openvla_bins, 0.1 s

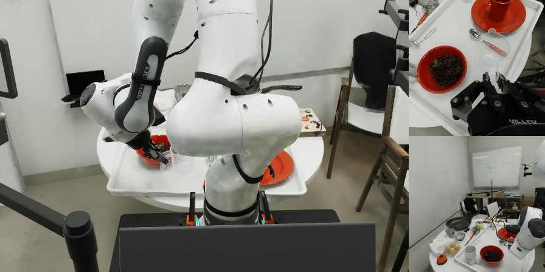R -130 74 1230, 52 53 67, 48 47 -74, 22. Camera 833, 0 -85 -53

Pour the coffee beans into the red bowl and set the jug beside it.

127 130 131 128 128 128 1
